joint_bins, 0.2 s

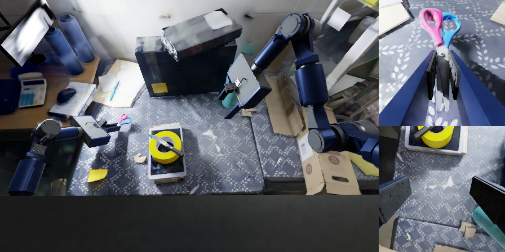R joints -44 90 80 -75 33 117 -78, 530 -131 261, -7 37 -92, 98 19 1, 81. L joints -93 -83 86 -87 -44 60 60, 583 352 36, 55 -49 -68, -70 -72 -5, 14. Torso joints 571. Base. Head 0 57. Camera 120 2 776, 54 0 -84, 0 -100 0

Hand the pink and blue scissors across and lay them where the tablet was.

128 128 128 128 128 128 128 242 128 128 128 132 127 125 131 0 128 128 128 128 128 128
